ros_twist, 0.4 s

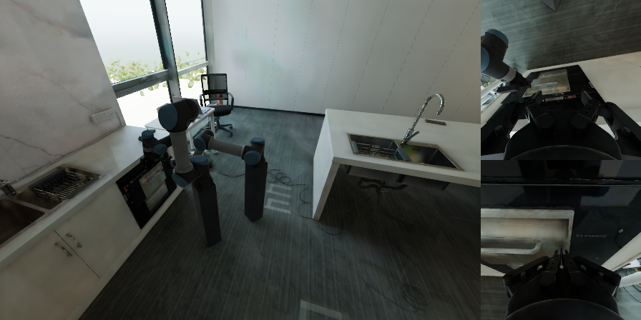R 592 426 -267, 61 54 -57, 66 -75 0, 2. L 328 538 7, 26 14 -96, -49 87 0, 84. Camera -1040 591 861, 69 -45 -57, -54 -84 0

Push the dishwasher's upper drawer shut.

right_twist: {linear: {x: 0.021, y: 0.017, z: 0.000}, angular: {x: 0.00, y: 0.00, z: 0.00}}
right_gripper: {position: 0.002}
left_twist: {linear: {x: 0.000, y: 0.000, z: 0.000}, angular: {x: 0.00, y: 0.00, z: 0.00}}
left_gripper: {position: 0.085}
